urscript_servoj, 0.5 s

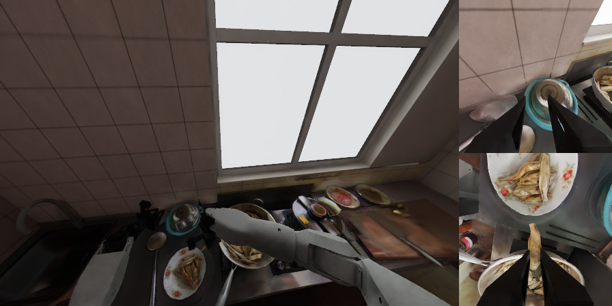R joints -49 -12 80 84 33 -42 81, 470 155 149, -1 6 -100, 89 46 2, 17. L joints -11 25 17 -101 16 26 29, 580 433 251, 90 -24 -37, -26 -97 1, 39. Torso joints -157. Base. Camera 149 61 870, 86 0 -51, -1 -100 0
servoj([-0.8486, -0.2132, 1.3916, 1.4706, 0.5847, -0.7275, 1.4152]) # right
rq_move(207) # right
servoj([-0.1838, 0.4284, 0.2970, -1.7605, 0.2861, 0.4592, 0.4998]) # left
rq_move(144) # left
set_torso([-0.157])
set_base([0.000, 0.000, 0.0000])

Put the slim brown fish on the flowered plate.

servoj([-0.8124, -0.0952, 1.4328, 1.4046, 0.6142, -0.7934, 1.3921]) # right
rq_move(217) # right
rq_move(141) # left
set_base([0.000, 0.000, 0.0003])
